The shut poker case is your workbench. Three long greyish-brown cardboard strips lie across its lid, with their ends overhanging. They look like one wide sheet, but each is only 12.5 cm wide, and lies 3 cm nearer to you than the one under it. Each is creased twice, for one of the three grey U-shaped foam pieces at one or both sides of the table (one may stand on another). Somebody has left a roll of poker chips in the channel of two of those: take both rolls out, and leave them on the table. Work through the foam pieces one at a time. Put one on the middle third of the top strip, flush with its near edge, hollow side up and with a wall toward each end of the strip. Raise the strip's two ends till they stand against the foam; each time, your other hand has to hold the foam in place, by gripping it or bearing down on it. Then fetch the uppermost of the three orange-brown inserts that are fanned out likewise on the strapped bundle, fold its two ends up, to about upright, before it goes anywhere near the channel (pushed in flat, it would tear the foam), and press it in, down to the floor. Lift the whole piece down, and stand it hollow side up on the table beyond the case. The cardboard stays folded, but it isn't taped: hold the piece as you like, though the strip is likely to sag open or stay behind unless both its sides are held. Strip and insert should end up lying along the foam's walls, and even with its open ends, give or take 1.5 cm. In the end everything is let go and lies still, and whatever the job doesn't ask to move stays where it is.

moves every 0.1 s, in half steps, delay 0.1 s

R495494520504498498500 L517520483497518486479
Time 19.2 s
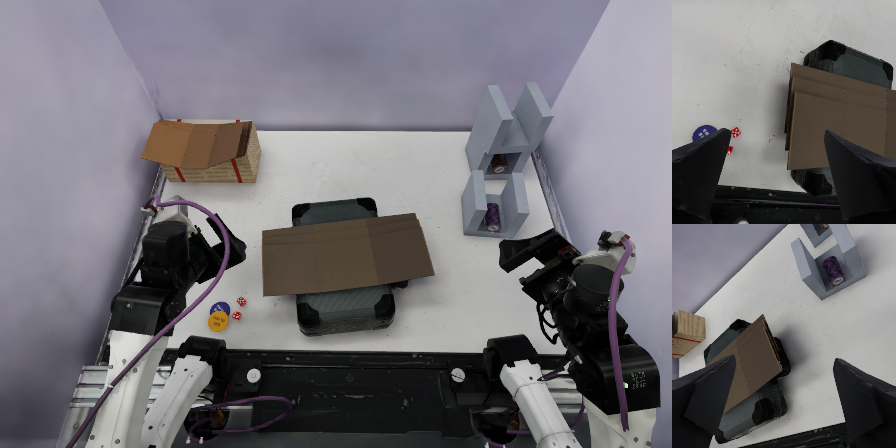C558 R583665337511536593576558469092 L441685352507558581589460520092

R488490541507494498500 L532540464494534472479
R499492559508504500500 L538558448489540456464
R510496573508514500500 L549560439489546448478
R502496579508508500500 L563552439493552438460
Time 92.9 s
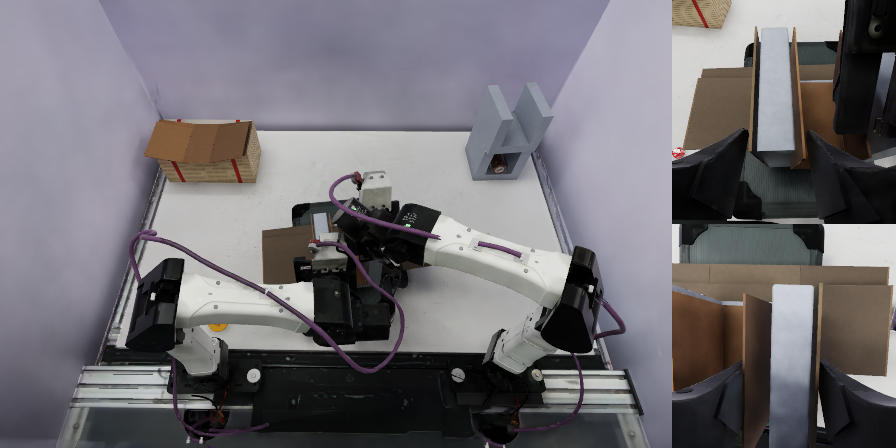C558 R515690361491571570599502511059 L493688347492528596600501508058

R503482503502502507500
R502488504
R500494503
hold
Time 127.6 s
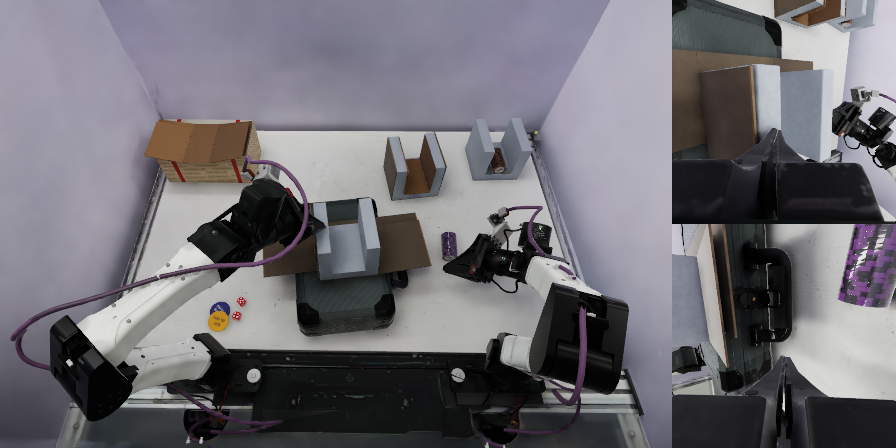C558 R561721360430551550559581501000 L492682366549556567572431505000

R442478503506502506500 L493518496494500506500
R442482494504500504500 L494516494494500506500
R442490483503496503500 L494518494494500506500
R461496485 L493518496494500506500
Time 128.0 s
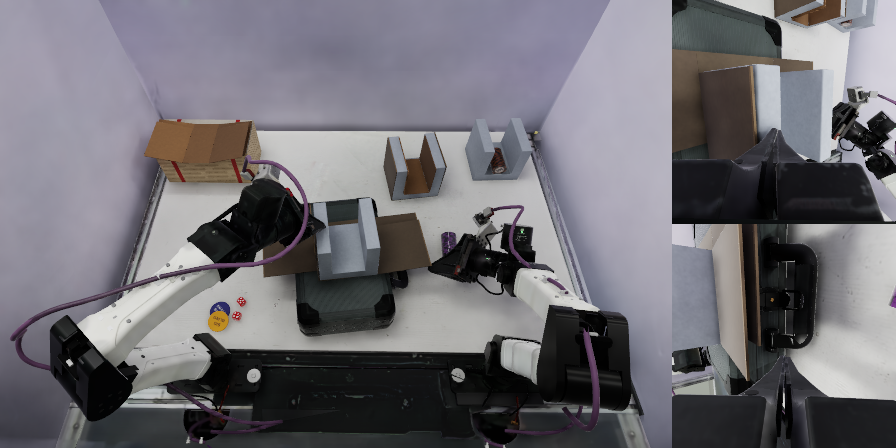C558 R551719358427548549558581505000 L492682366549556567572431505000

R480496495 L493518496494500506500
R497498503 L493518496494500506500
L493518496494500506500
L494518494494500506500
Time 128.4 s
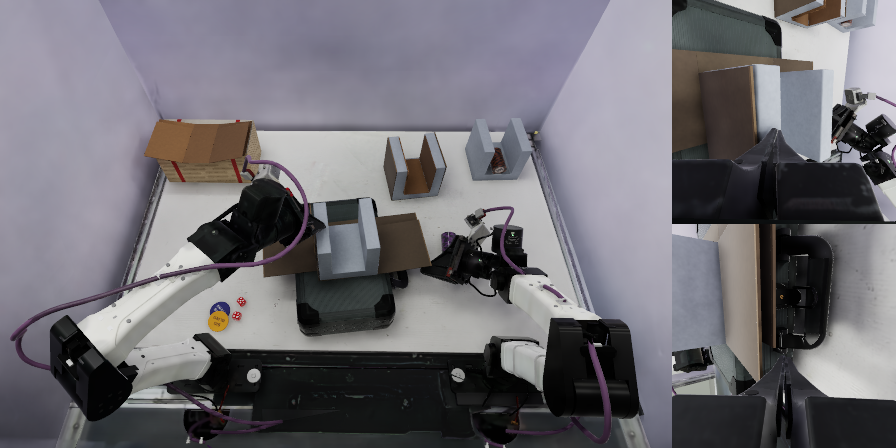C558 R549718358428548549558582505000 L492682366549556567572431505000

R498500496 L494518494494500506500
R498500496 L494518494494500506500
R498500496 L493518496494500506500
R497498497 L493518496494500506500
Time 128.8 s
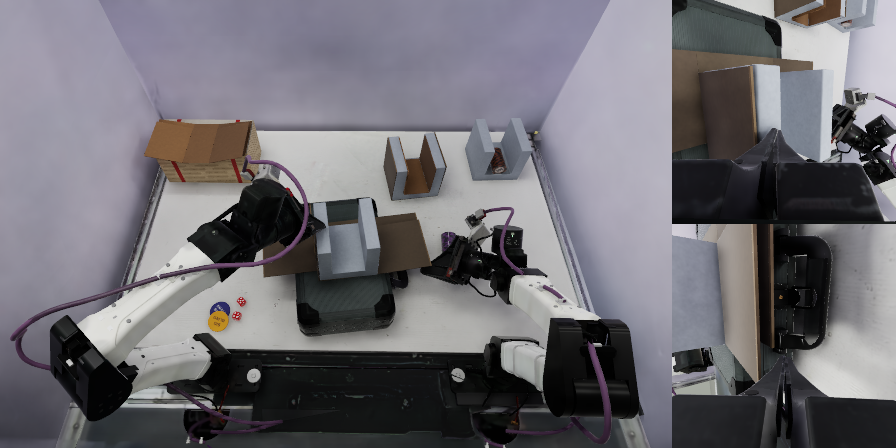C558 R549719358428548549558582505000 L492682366549556567572431505000

L493518496494500506500
L494518494494500506500
L494518494494500506500
L494518494494500506500
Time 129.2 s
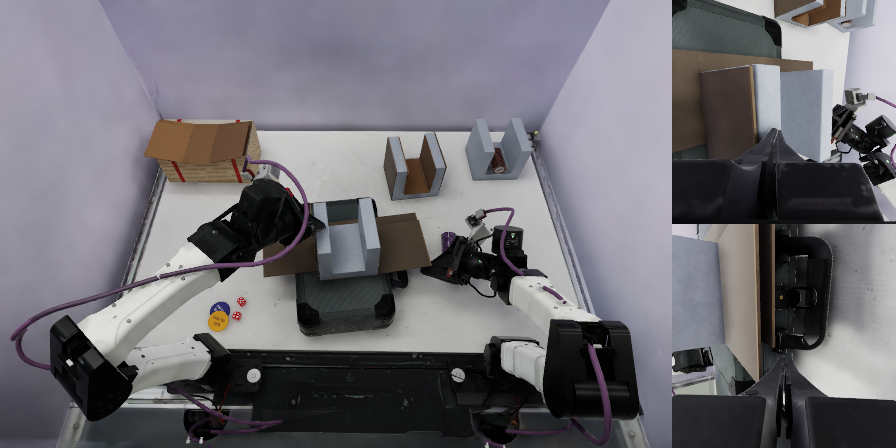C558 R549718358427548550558582506000 L492682366549556567572431505000

L493516496494500506500
R500490489494498503500 L493518496494500506500
R499480480487498505500 L493518496494500506500
R499462480486500503500 L494518494494500506500
R501444487486502503500 L494518494494500506500
R497418506492506500500 L494518494494500506500
R492404517494508500500 L493518496494500506500
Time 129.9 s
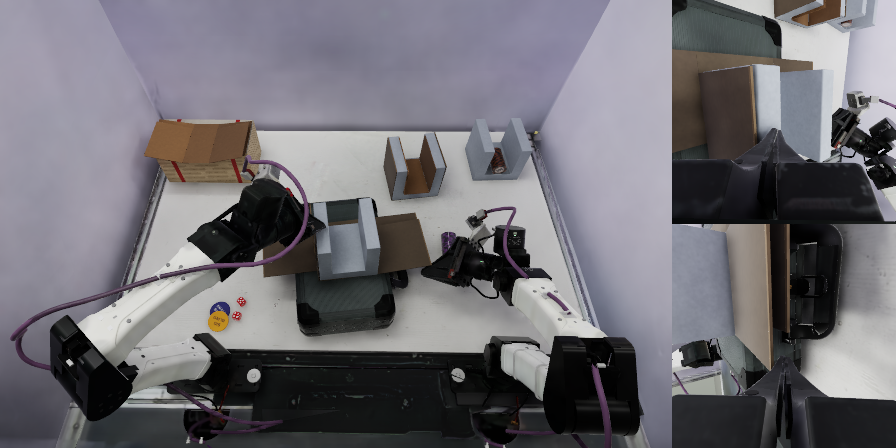C558 R548712355427548548556582503000 L492682366549556567572431505000

R475396529496510499500 L493516496494500506500
R463396539497512497500 L493518496494500506500
R443402551499514499500 L494518494494500506500
R431408558500516497500 L494518494494500506500
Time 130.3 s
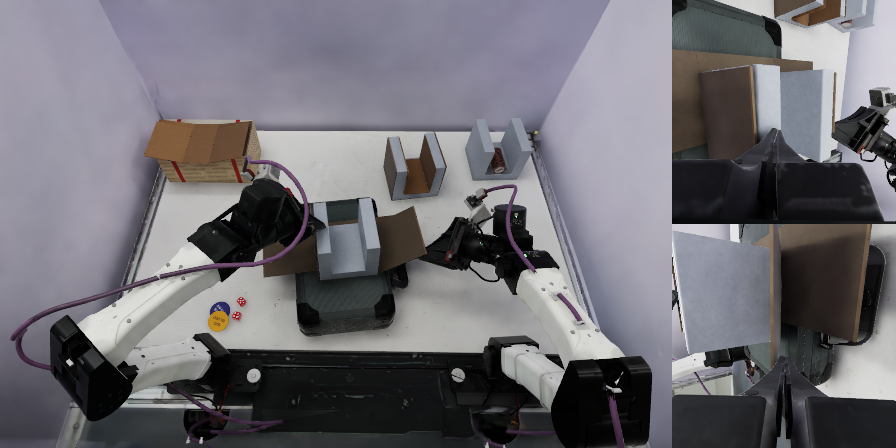C558 R541696359426546548556583506000 L492682366549556567572431505000

R424430557499514499500 L494518494494500506500
R422440559503514500500 L493518496494500506500
R429458549506510500500 L493518496494500506500
R435466537506506500500 L493518496494500506500
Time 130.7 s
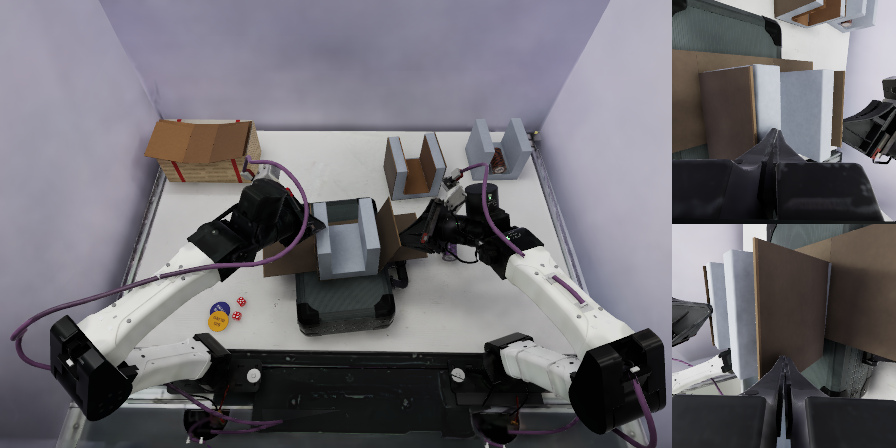C558 R528689362425548546556583505000 L492682366549556567572431505000

R460470534508506500500 L494518494494500506500
R481472532508508500500 L494518494494500506500
R498472531510510501500 L494518494494500506500
R499472530510510501500 L493518496494500506500
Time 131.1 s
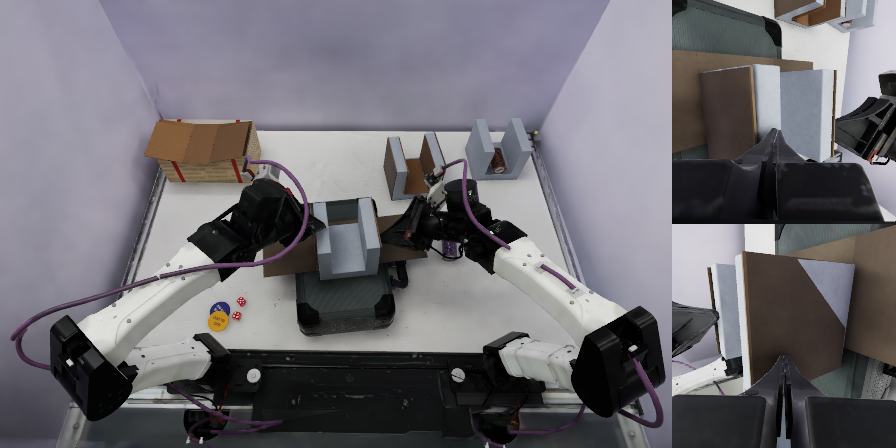C558 R523689362425549544557582504000 L492682366549556567572431505000

R498472528510508501500 L491518495494500506500
R499472527510508501500 L493518496494500506500
R516468515506502500500 L496506496496500504500
R534470499499496499500 L497496497499500504500
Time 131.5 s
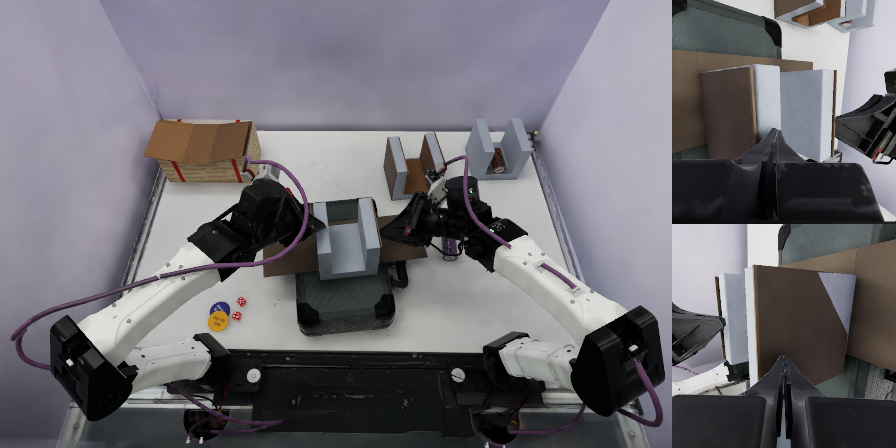C558 R522686365426547548556583506000 L492682366549556567572431505000

R551466493494494497500 L497490497
R561466488493494496500 L497482500500500503500
R560460486496492496500 L491470497496500504500
R559458484499492499500 L487460493494500506500
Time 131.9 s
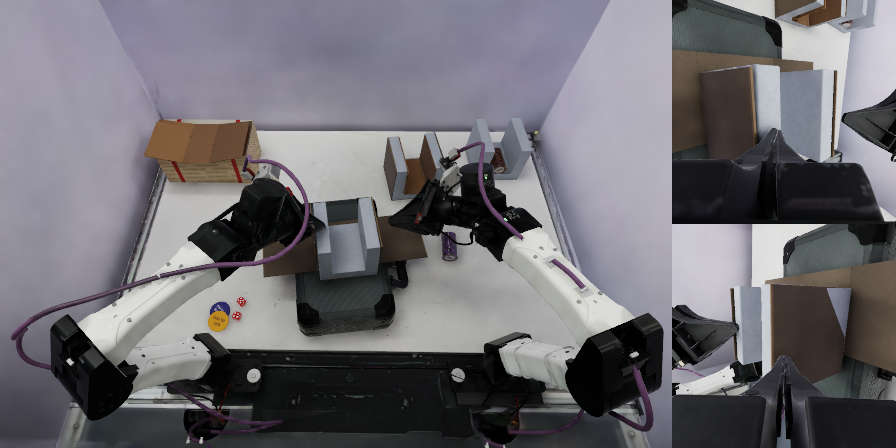C558 R530679368427547550557582505000 L492682366548557567572431506000

R545468487499494499500 L490430496
R531482488499496499500 L496408499501502501500
R512496481497494500500 L497408500506502497500
R505502480496494502500 L499416501511502491500
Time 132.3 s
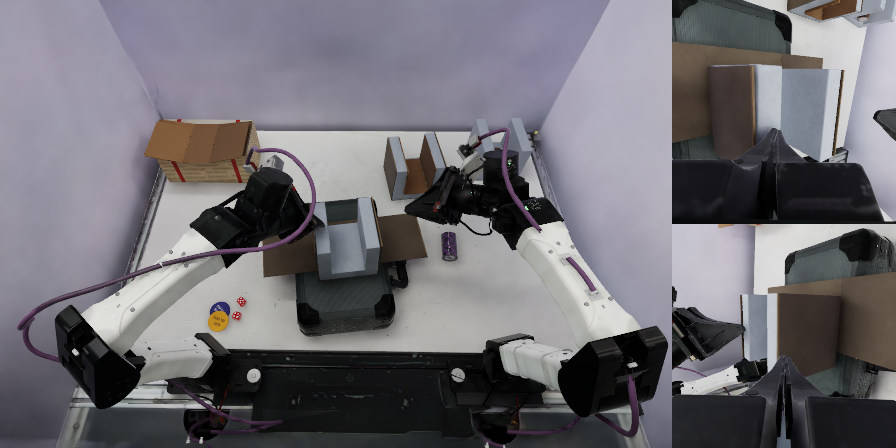C558 R535674370428546552557582506000 L491679366544564563577437511000

R504504482496494502500 L500432500512502490500
R504504482497494500500 L501438501512502490500
R504504482497494500500 L504434504514502488500
R505504483497496500500 L506432506515502487500
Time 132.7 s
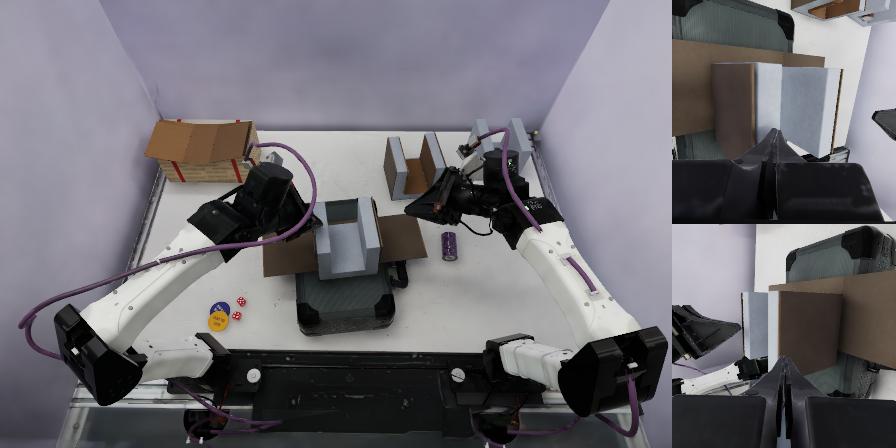C558 R535674369427546551557582506000 L490679365543566562578438512000

R504504484 L507434507515502487500
R504504490 L504452504512502490500
R503508494 L503468500508502491500
R503510497 L503480500506502494500
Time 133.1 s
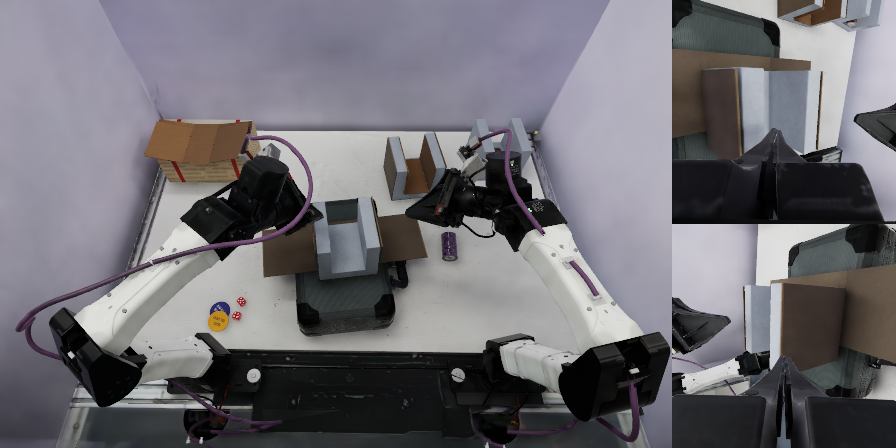C558 R536673367426546549556583507000 L491672366545561565575435509000

R501508499 L504488501504502496500
R500508500 L504494504
R500508500 L503496503
R500508500
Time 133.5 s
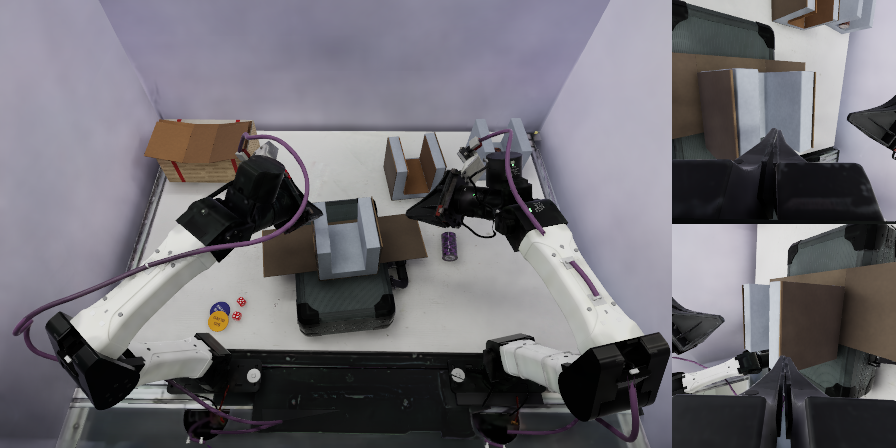C558 R536673367426546549556582507000 L491671366546559566575434507000

R500506500
hold
hold
hold
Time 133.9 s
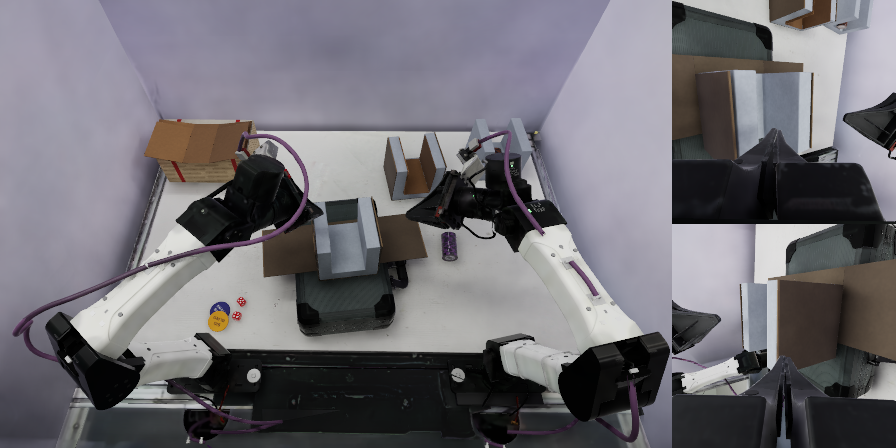C558 R536674367426547549556582506000 L491670367547559566574433507000

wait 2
R463462542499500521519 L464514526523512528514
R424424583500502541519 L429524551545522557507
R396402613497500552536 L399534569562528578508
R379378622502498559520 L387548572566530587500
R379364616506498561533 L386554571566532593505
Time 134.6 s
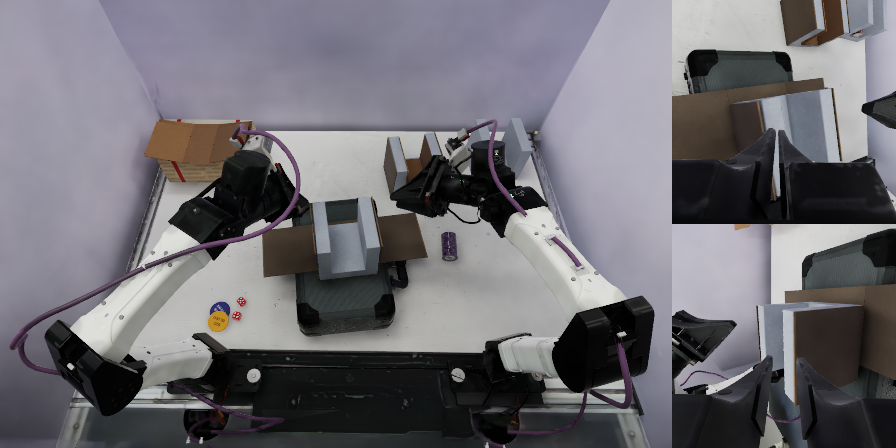C558 R525671380421539547543590499037 L479672375539554575588455486007

R381354614507498562520 L387550575568532594500
R384358611506496561533 L390546572568534594507
R386364609503496561520 L396542569568536594505
R391386601503496552531 L401538566569538593507
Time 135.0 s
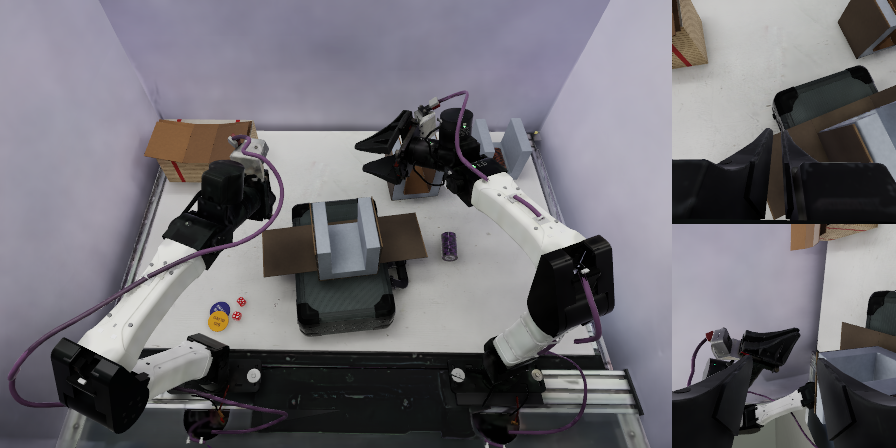C558 R508657398413518547519598498074 L460681385526545586595502469014

R396404592503494544518 L407534566569540593500
R431426558504496531512 L411530567572542593507
R461442529505498521500 L414526567573542594505
R487456507505500513500 L417526567575542596507
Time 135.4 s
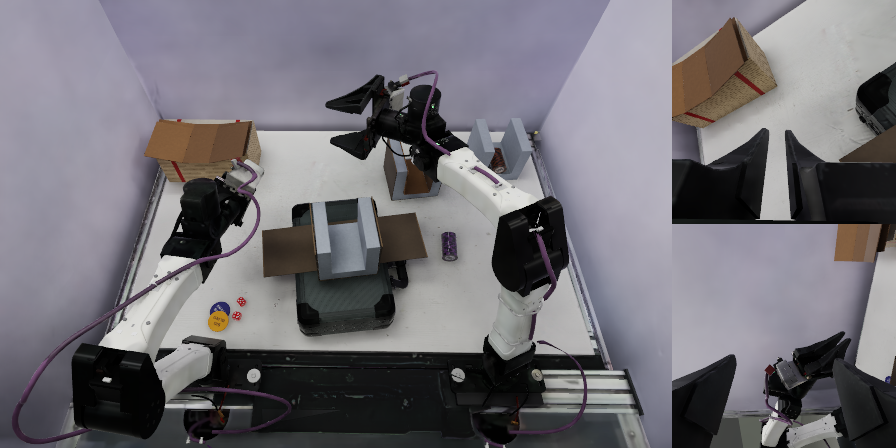C558 R496651410410505544504600496091 L442688395522530593579551465021

R493456502507502510500 L423526564573540597505
R493460502509502508500 L427520560573540594507
R492460500510502507500 L432510554575542593505
R493464502509502505500 L431506550577542593507
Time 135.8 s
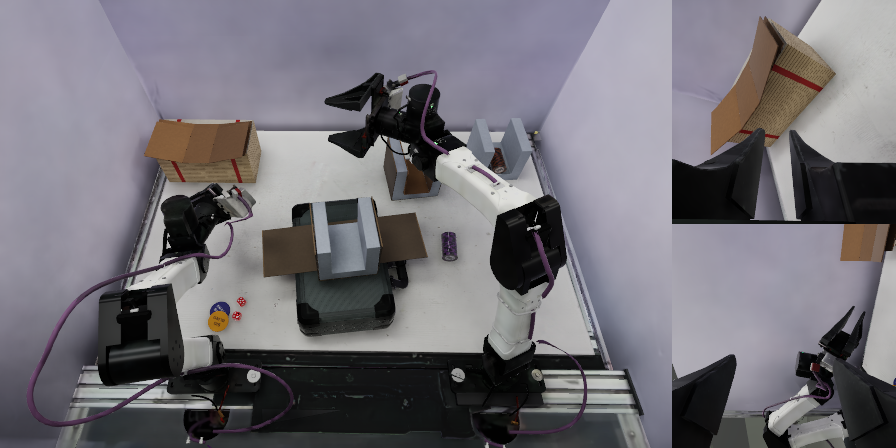C558 R496648410410503544501600496091 L424698405525516595545585473028

R494476500506502503500 L432506546579542597505
R496492502 L438514551564534580506
R499506504 L445508564553526564500
R500508503 L472488576536518540500
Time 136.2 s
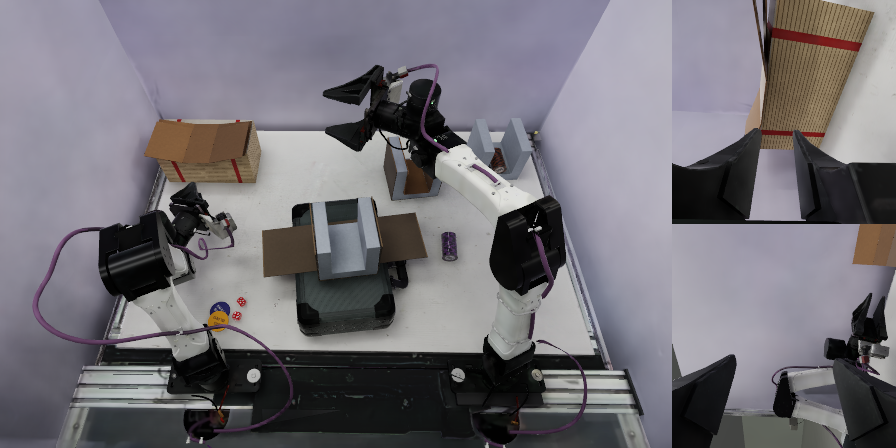C558 R495644409410499544499600500091 L409708414534504594508599493035

R500508503 L495490581520512519500
R501508501 L511498552507508507500
R500508500 L516510529
R500508500 L521526506491504495500
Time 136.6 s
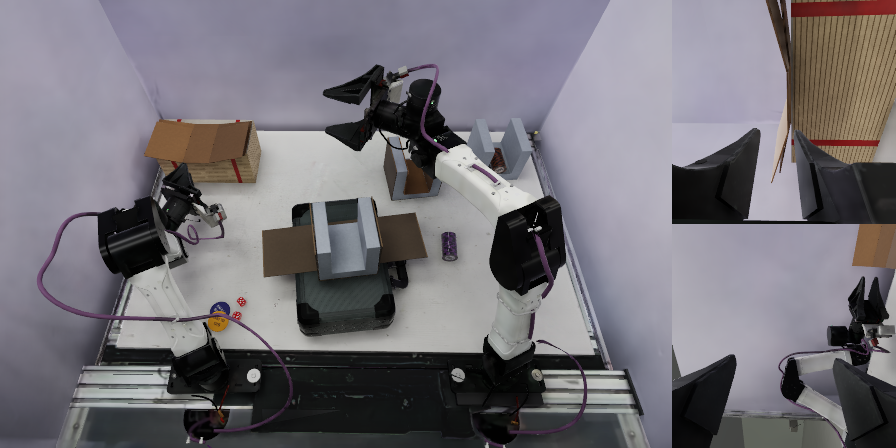C558 R496644410411499545499600500091 L406703424537496593497600506035

R500508500 L517530502490502493500
R500508500 L516530501490502493500
R500508500 L516530501490504493500
R500506500 L514528500491504495500
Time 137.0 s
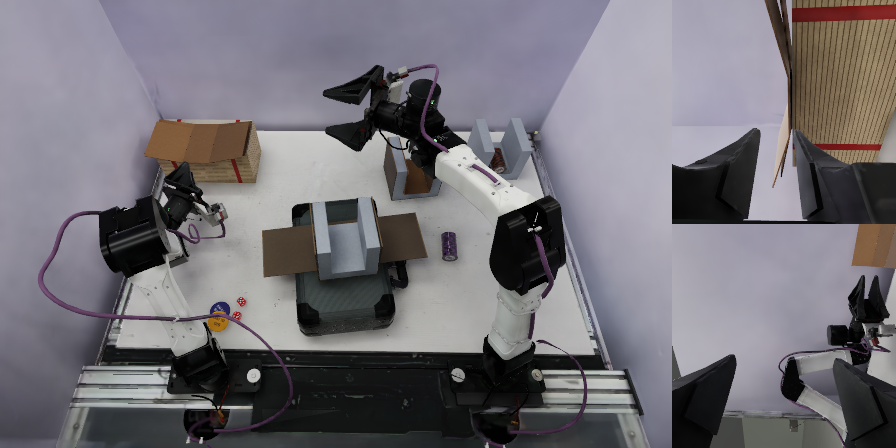C558 R496644410411500545499600500091 L407703424538496593497600505035

R500506500 L508524500491502495500
R500504500 L504516498493500496500
L503512497496500496500
L500510497
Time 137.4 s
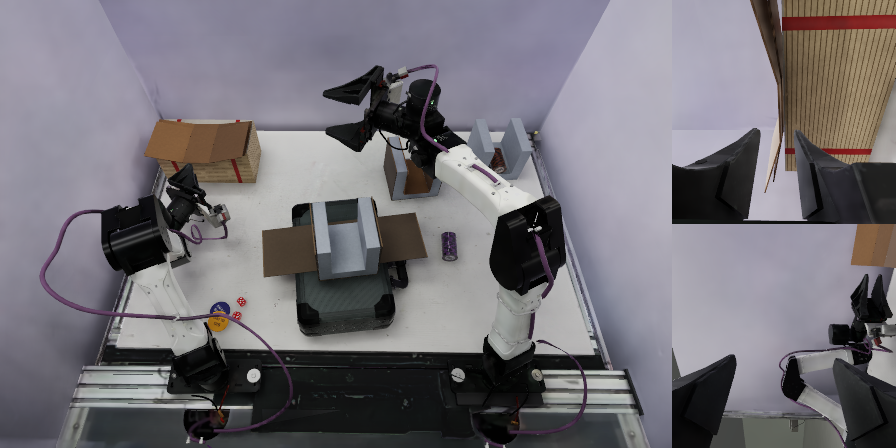C558 R496645410411500545500600499091 L408705424538498592498600503035

L500508497
L500506497
L500504497
hold
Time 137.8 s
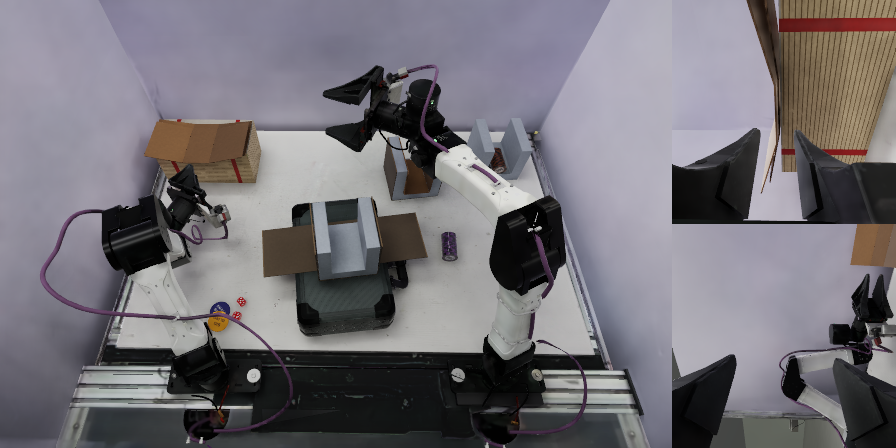C558 R496645410411500545500600499091 L408706424538498592499600502035

hold
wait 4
L497500511499498499500
L495502523496498499500
L495500531
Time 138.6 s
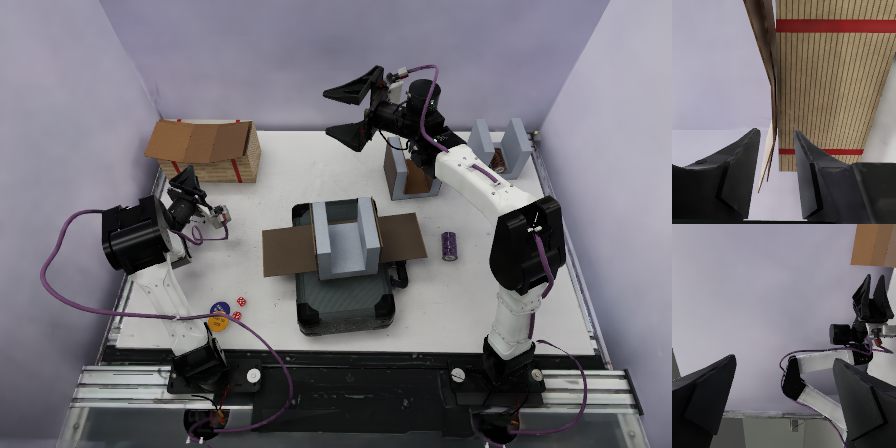C558 R496645410411500545500600499091 L408707424538499592500600501035

L494496541
L494488547500498500494
L496486548503498500494
L495488537503498500495
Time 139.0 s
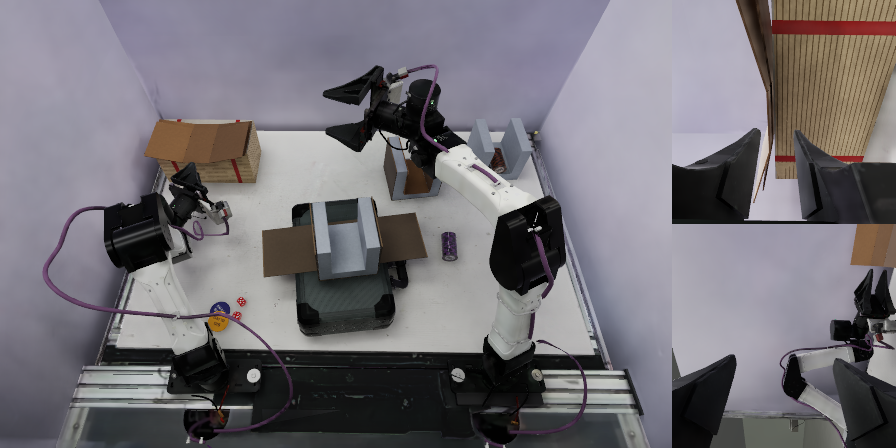C558 R496645410411500545500600499091 L409707429539500592500600500030

L495490526
L493492516
L493488513
L493488513
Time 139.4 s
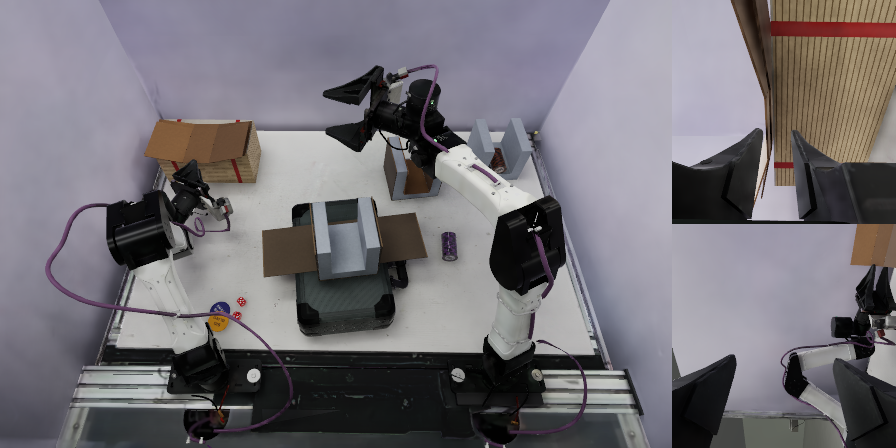C558 R496645410411500545500600499091 L409708431539499592501600500030

L495488511
L496492507
L499498504
hold
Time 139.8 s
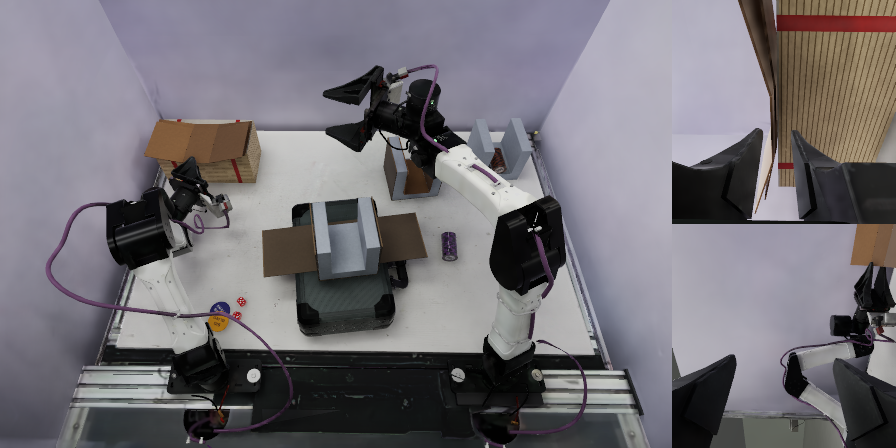C558 R496645410411500545500600499091 L408706432538499593501600501030

L500498500500500500470
L500498500500500500470
L500498500500500500480
hold
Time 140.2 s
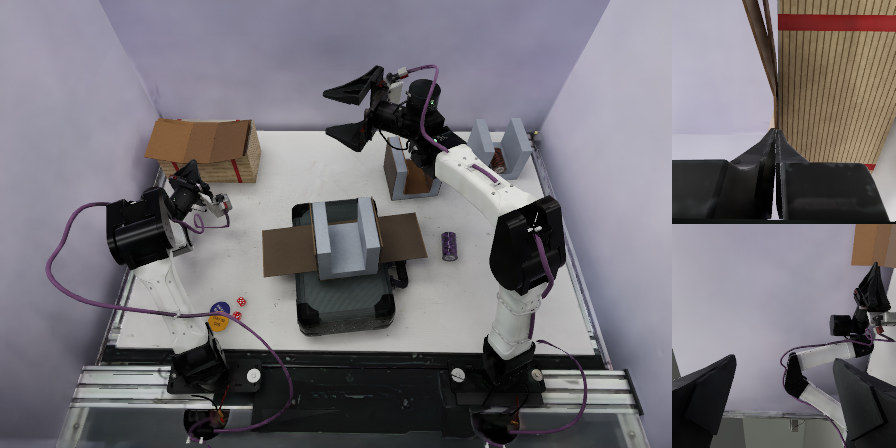C558 R496645410411500545500600499091 L408706432538499593500600501002

hold
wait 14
L503490489493500496499
L502476480487500490499
L516446463484502476499
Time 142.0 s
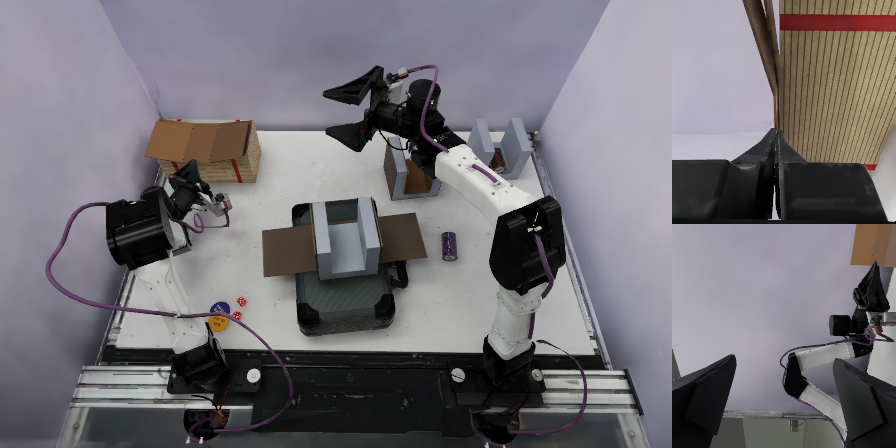C558 R496645410411500545500600499091 L408705432538500593501600499001

L528418450483502465499
L547386442486504454499
L556360440492504448499
L564356445496506441499
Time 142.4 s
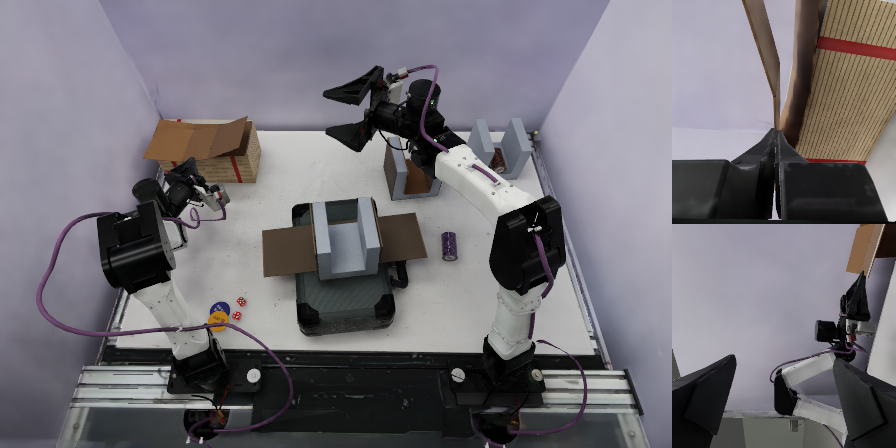C558 R495645410411500545500600499091 L413691424539502592520597490001

L564370447497508434499
L554402460491508422499
L549428469488510414499
L548446479486510404499
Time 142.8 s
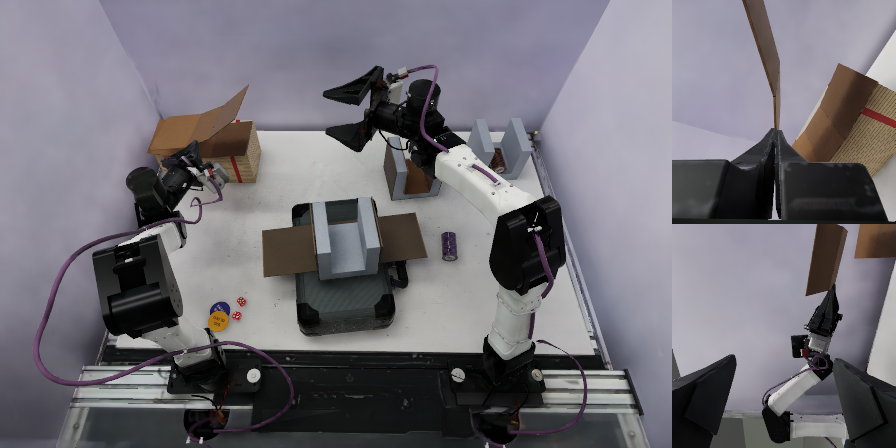C558 R495645410411500545500600499091 L423672418542491591550585485001

L545450482486512399499
L543446483487510394499
L542434482490510394499
R494502506 L542426482493508394499
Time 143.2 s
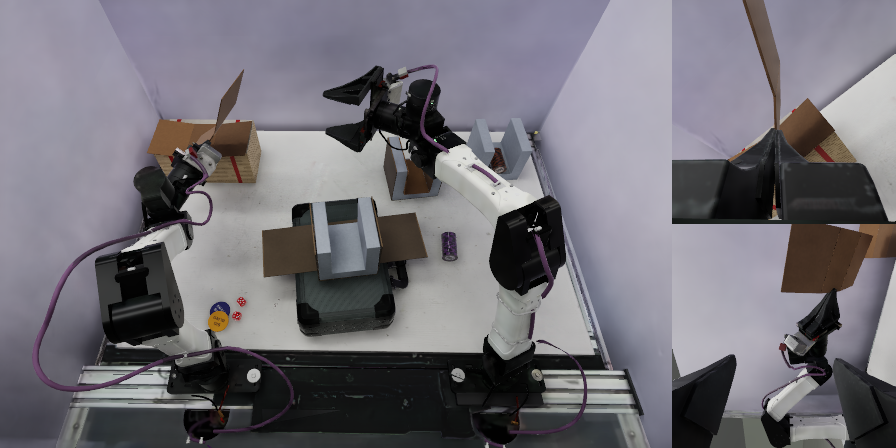C558 R495645410411500545500600499091 L430670417539486591583548471001

R488504510501502501500 L543424480494508393499
R457516522 L542426482494508393499
R426522532503504503500 L538430483494506393499
R399520537504504504500 L535430483496506391499
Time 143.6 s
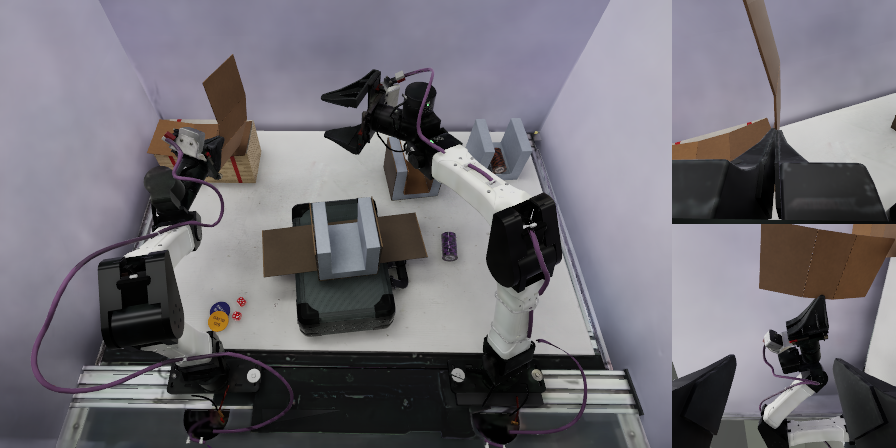C558 R492651412410503544501600495091 L438665416533479592594498466001

R389512536509504505500 L533430482496504391499
R396498534510502507500 L542430479497508401499
R405486534513502510500 L549430475500510409499
R440470526513504510500 L533442479505508439499
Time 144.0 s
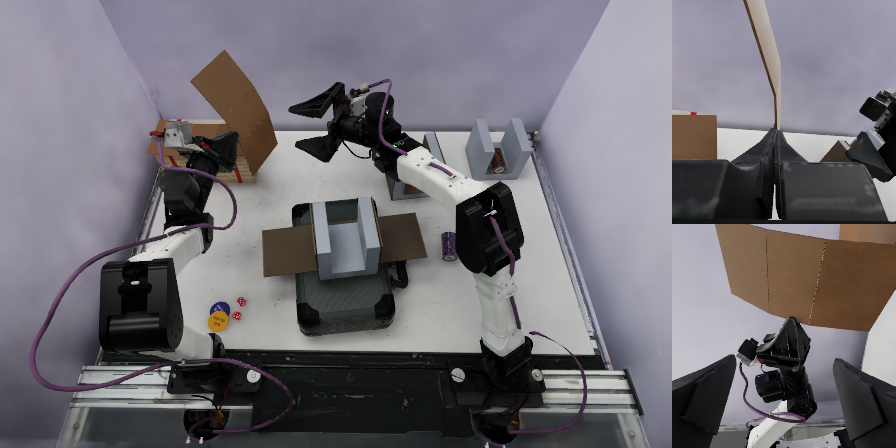C558 R473660417409504542502600495091 L446660414525474593580452465001

R469464515510506507500 L512458484509502462499
R494458506507506507500 L493470490509498481499
R503448506510506507500 L487474493511496491499
R502450504510506507500 L490474490514496497499
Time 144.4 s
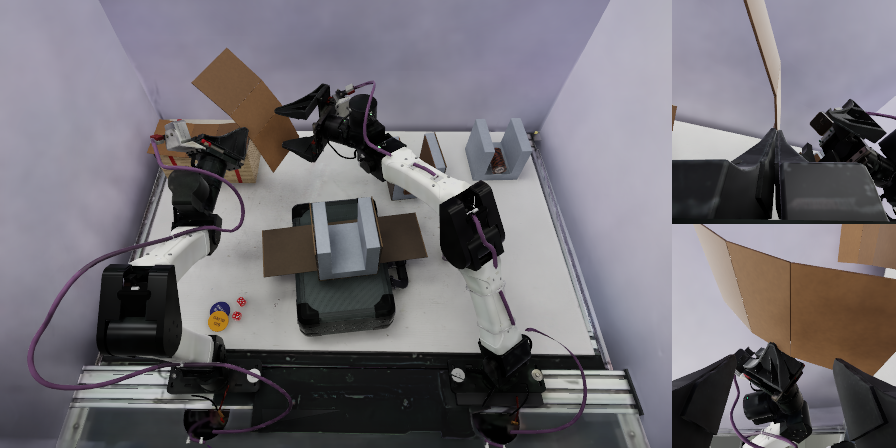C558 R469663418409504542502600495091 L450659413523473593570438465001

R502450504510506507500 L490474490514496500499
R503454503507504507500 L493472490516496501499
R501466499506502506500 L494470492516498501499
R501480496 L495468490516498501499
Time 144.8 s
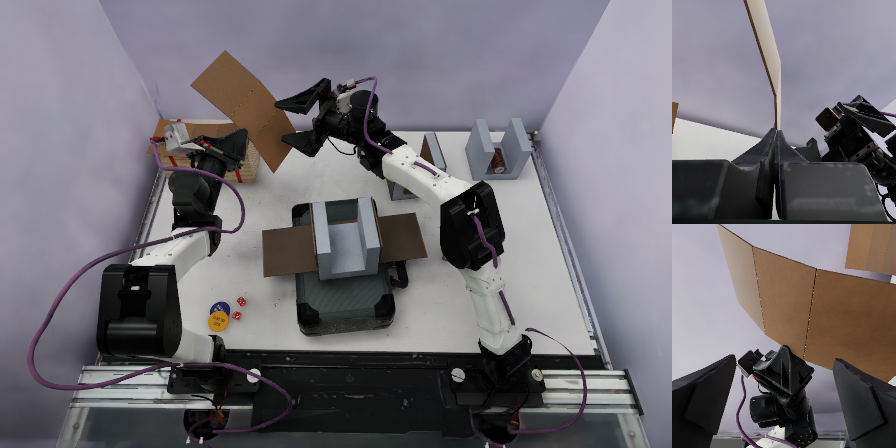C558 R470658419410501544500600498091 L449658413522472593570438465001

R501486496 L497474492513500501499
R500488494 L497484494509500503499
R500488494 L497492497
R500490494 L499502501
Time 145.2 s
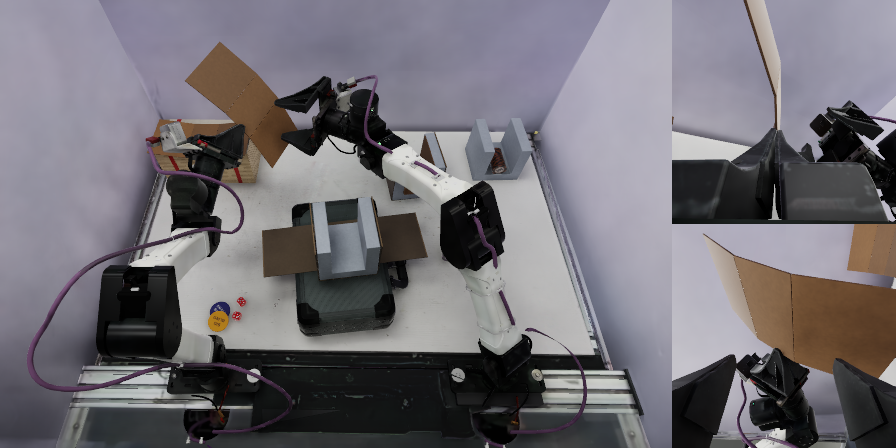C558 R470658420410500544500600499091 L448654412521466592570440461001

R500492494 L501506501
R500492494 L503508503
R501494496 L503508503
R501494496 L503508503
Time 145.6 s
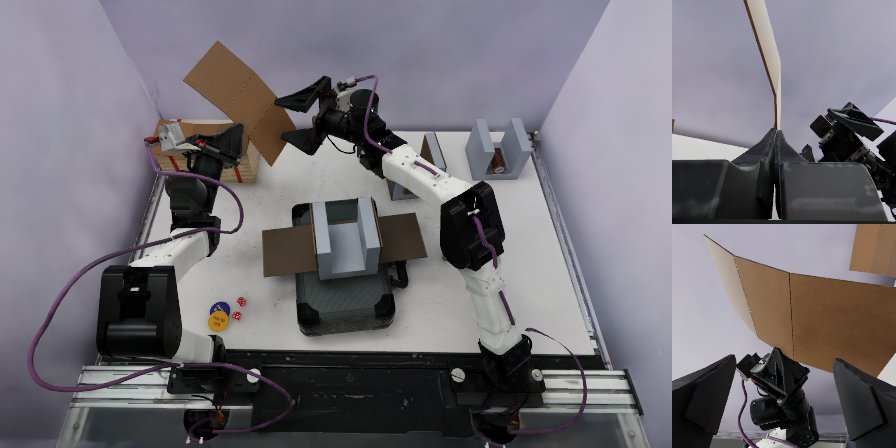C558 R469657419410500544499600499091 L448654412521466591571440461001

R503494497 L503506503
R503496497 L503506503
R501496499 L503506503
L501506501
L500506503
L500506503
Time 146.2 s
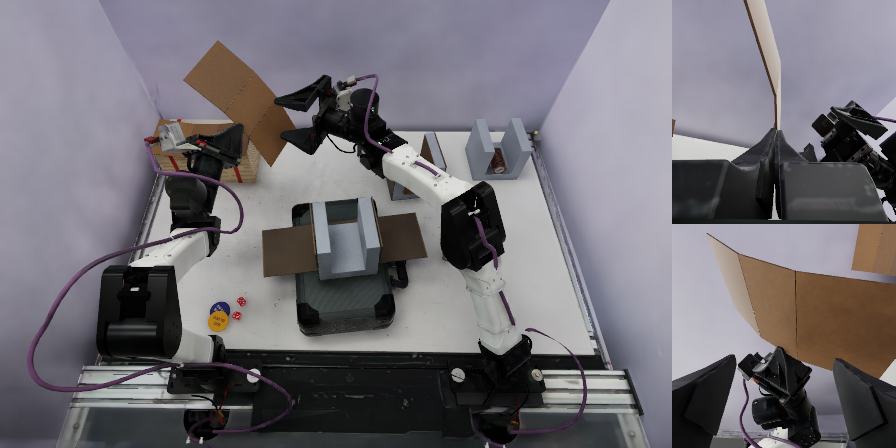C558 R470656419410499544499600500091 L448654412521466591571441461001

L500506503
L500504503
L500504503
hold
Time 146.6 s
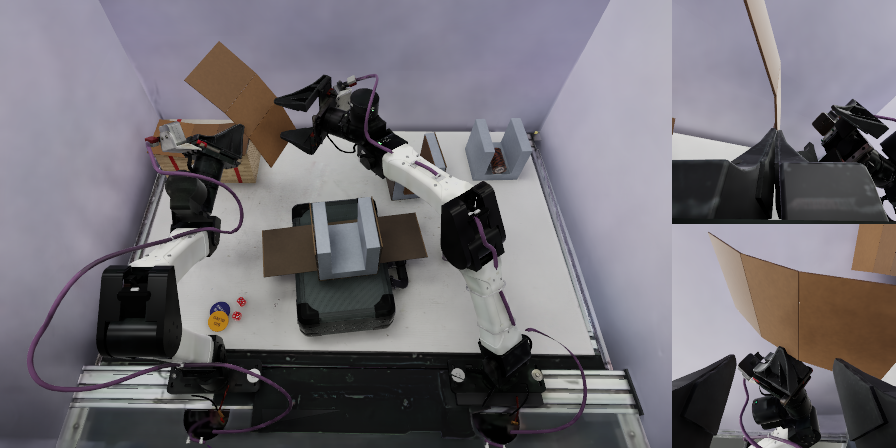C558 R470656419410499544499600500091 L448655412522466592571441462001

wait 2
L524500495500506500499
L549500489500512500499
L573500484500518500499
L589500479500522500499
